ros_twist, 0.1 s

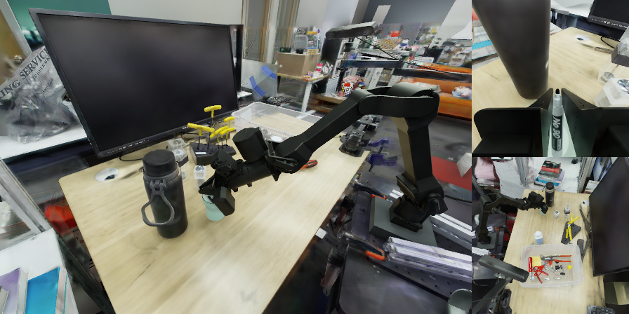R 500 294 97, 74 46 -50, 54 -84 3, 9. Camera 231 575 463, 43 -71 -55, -84 -55 5

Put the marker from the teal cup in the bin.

twist: {linear: {x: 0.000, y: 0.000, z: 0.000}, angular: {x: 0.00, y: 0.00, z: 0.00}}
gripper: {position: 0.000}
